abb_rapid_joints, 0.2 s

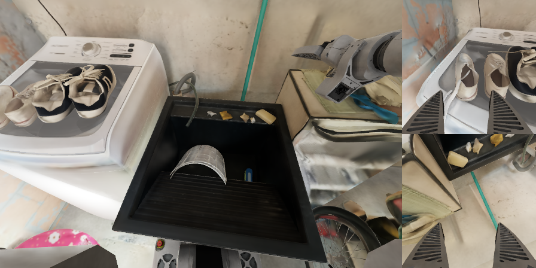R joints -78 -71 43 -148 -49 13 72, 528 -327 297, 86 -10 -49, 31 88 37, 119. L joints 97 43 -82 -115 -51 64 -28, 374 695 218, 81 17 -56, 21 -98 1, 99. Base. Head 0 51. Camera 46 23 546, 64 -1 -77, -2 -100 -1
T_ROB_R: MoveAbsJ [-77.5,-70.5,42.8,-148.0,-48.8,12.7,72.3], vmax, fine, tool0;
T_ROB_R: g_MoveTo 118.8;
T_ROB_L: MoveAbsJ [97.3,43.2,-81.6,-114.6,-51.5,64.2,-27.8], vmax, fine, tool0;
T_ROB_L: g_MoveTo 99.2;
Set_base [0.0,0.0,0.0];
Set_head [0.0,50.6];

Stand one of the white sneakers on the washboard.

T_ROB_L: MoveAbsJ [98.7,43.5,-80.7,-113.9,-53.6,61.5,-25.0], vmax, fine, tool0;
T_ROB_L: g_MoveTo 82.9;
Set_base [0.0,0.1,0.0];
